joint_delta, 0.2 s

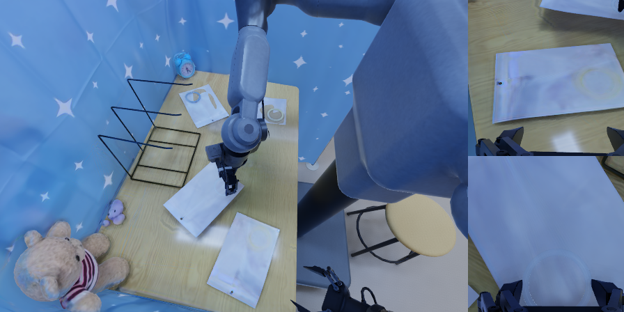R joints 19 72 -87 102 142 -18 58, 372 37 52, 16 8 -98, 48 -88 0, 74. L joints 148 -69 -59 -129 -16 1 22, 117 300 103, 65 -26 -71, -37 -93 0, 89. Camera 289 319 764, 8 -49 -87, -99 -16 0

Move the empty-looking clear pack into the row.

R491461497555518580539494
